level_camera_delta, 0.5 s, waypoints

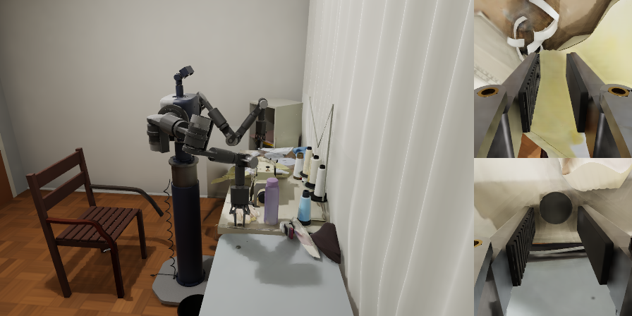R 14 834 1337, 0 100 -7, 99 -1 -10, 34. L 169 711 2192, -3 100 4, 58 5 -81, 21. Camera 849, 0 34 94, 100 0 0

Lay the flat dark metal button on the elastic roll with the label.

R500501501500501500494 L500500500500500500501
